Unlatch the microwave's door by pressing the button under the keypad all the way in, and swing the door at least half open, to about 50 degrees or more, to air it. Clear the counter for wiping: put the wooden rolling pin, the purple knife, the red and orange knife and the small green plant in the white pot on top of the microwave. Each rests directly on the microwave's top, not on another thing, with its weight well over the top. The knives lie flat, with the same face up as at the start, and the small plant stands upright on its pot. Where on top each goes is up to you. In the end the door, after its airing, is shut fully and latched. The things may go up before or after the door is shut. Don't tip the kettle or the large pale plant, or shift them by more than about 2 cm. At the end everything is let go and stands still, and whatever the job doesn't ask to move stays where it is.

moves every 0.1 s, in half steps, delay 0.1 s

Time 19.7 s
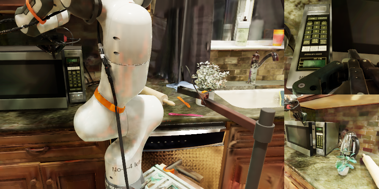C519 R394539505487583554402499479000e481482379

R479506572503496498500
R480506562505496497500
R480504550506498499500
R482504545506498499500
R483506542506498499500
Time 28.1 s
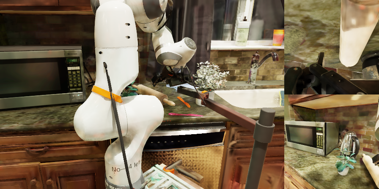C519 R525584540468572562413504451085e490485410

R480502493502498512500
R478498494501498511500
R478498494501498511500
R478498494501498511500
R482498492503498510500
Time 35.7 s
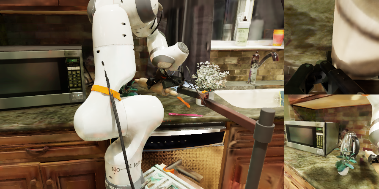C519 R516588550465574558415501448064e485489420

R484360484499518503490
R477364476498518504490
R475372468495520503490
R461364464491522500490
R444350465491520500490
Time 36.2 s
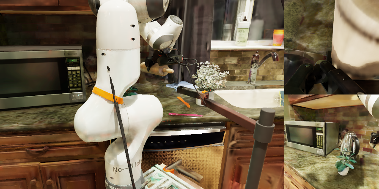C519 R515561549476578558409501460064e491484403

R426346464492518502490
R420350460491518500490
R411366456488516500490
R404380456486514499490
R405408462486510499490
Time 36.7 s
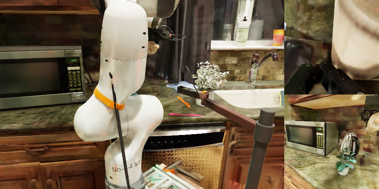C519 R499531543484581557404501471064e494482388

R412432467487508498490
R421452474487506498490
R447472479489504497490
R445478480491502496490
R438480480491502496490
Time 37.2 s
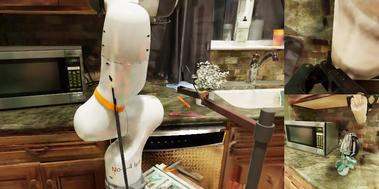C519 R483520539485583554403499474064e493482384

R424478476491500496490
R414478475492500498490
R410482475492498498490
R410486475492498498490
R408492476494496497490
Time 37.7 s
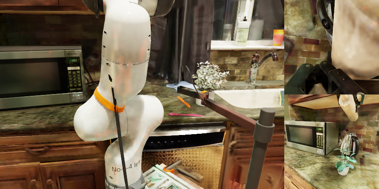C519 R469516536485584552403499474064e491482384

R407494477494496497490
R407496477494496497490
R407498477493496495490
R408500479493496495490
R409500481493496495490
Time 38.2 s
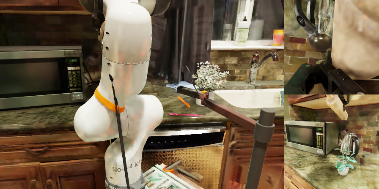C519 R449514531484585551404499471064e489482384

R409502485493496495490
R406504489493496495490
R407504491493496495490
R406504493493496495490
R406504493493496495490
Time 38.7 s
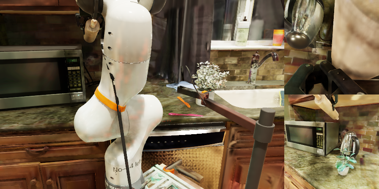C519 R433513527482585549405499468064e487482385

R406504493493496495490
R406506496494496494490
R404506497495496496490
R405508499495496496490
R403510504497498495490
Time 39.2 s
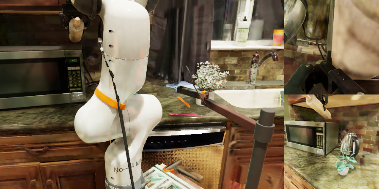C519 R415512524480586548407498465064e483482389

R404512509498500497490
R403514511500500496490
R401516517501502497490
R402516521503502498490
R399516525504502500490
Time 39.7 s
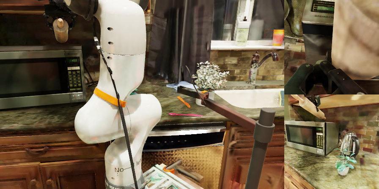C519 R395513523480585549407499464064e477483395

R398518530508502502490
R397518533510504501490
R398520535510504501490
R396522536511504503490
R395522539511504503490
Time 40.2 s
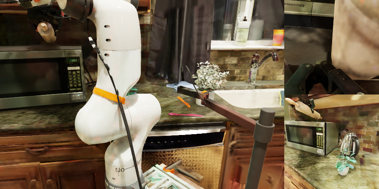C519 R380515524480582554406500466064e471484401

R396524540511504503490
R396524540511506503490
R395524541514506504490
R395524541514506504490
R395524541514504504490
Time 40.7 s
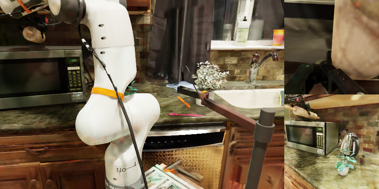C519 R362518528480577561405500469064e463488408

R395524541513504502490
R396524543513504502490
R403534553511504503490
R409544563510504501490
R437540559507504501490
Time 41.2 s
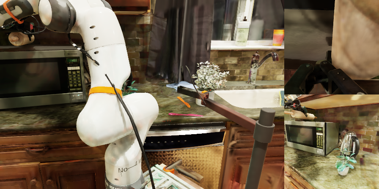C519 R344521531479572567404499471064e452494416

R460536550506502499490
R479528540
R491522528
R496522521
R495520516
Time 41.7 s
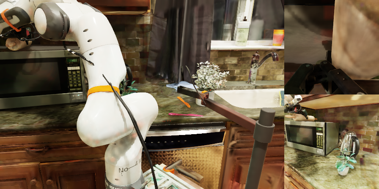C519 R338526536479570568404499472064e446500421

R497518515
R496518514501500497523
R497518515501500497523
R497518515501500497523
R500526512500502496517
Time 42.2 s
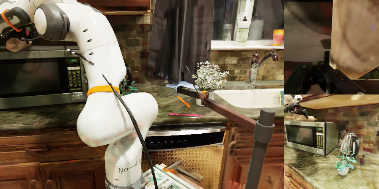C519 R338523537478569569404498472080e446500421

R499536510497502495508
R497536506
R498526504
R501510502
R503506498
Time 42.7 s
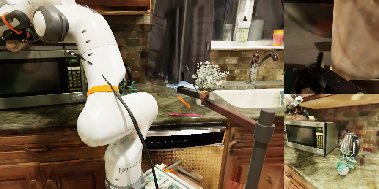C519 R337527538480569569404500472087e445502422

R505506497
R505506497
R505506497
R509494483
R513482470
R516466452
R520450438
